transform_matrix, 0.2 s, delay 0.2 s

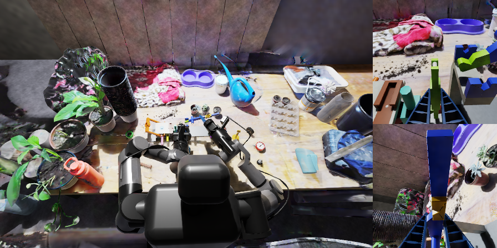R 528 -85 177, 86 47 -19, 1 -39 -92, 20. L 521 37 83, 96 0 -26, 0 -100 1, 12. Camera -89 27 1154, 51 -2 -86, -3 -100 1
right matrix: 0.508 0.007 0.861 0.528 -0.791 -0.393 0.469 -0.085 0.342 -0.919 -0.194 0.177; gripper: 0.020
left matrix: 0.263 0.002 0.965 0.521 0.006 -1.000 0.001 0.037 0.965 0.006 -0.263 0.083; gripper: 0.012

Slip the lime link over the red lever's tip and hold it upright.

right gripper: 0.000
left matrix: 0.261 0.006 0.965 0.520 0.003 -1.000 0.005 0.039 0.965 0.002 -0.261 0.089; gripper: 0.000
